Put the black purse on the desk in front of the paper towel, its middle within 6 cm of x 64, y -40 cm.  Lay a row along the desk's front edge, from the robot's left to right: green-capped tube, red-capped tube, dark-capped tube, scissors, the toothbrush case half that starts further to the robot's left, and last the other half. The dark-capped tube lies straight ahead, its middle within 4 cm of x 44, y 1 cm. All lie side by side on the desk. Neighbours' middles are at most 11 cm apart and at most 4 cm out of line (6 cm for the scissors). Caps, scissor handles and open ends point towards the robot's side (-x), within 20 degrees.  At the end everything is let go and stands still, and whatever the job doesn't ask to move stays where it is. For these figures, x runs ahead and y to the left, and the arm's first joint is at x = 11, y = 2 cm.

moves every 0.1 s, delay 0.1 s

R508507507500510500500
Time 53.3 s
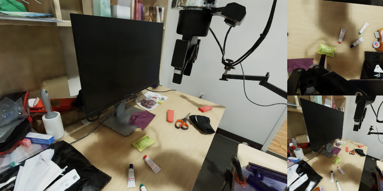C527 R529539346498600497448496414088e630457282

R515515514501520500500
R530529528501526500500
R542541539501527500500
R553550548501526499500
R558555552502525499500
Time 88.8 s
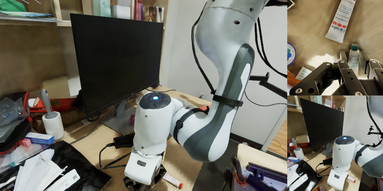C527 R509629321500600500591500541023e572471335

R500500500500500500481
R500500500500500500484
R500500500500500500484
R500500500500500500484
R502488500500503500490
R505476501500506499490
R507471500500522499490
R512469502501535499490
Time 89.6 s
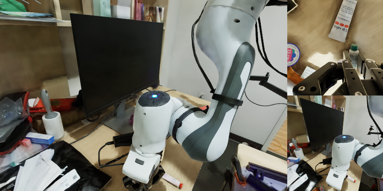C527 R507627320499600498593501536017e573470335

R519473504503544498490
R521476503503549497490
R521479502503552498490
R520481501503553498490
R520483501503553499490
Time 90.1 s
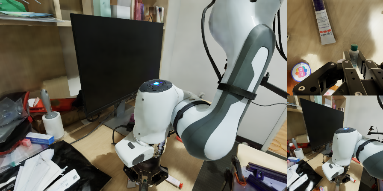C527 R509620320500600497598499480017e577464327

R519484500503553499490
R519486500504554499490
R519487500504554499490
R519488500504554499490
R519489501504554499490
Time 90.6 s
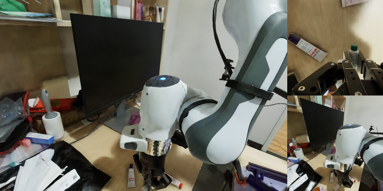C527 R512617319501600496563497423017e580460319

R519491502504554499490
R519492503504554500490
R520494502504554500490
R520495502503554500490
R521498502503553499490
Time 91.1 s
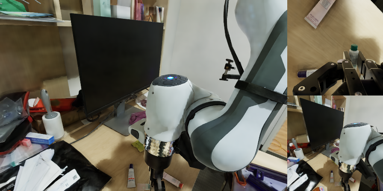C527 R515616318500600497500497400017e581458313

R521500502503553499490
R521505502503543499490
R521510501503533499490
R519514501502520500490
R516517499501511500490
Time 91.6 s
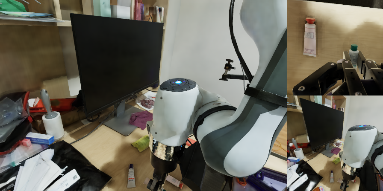C527 R520618318500600499447499415017e581458312

R513520497500505500490
R510521497499503499490
R507520497
R503518498e480511508
R500515499e482509505
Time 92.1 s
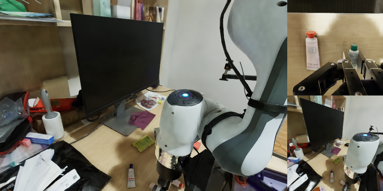C527 R524624318500600500442500419017e576461317

R500512499
R500507499
R500504500
R501502501
hold
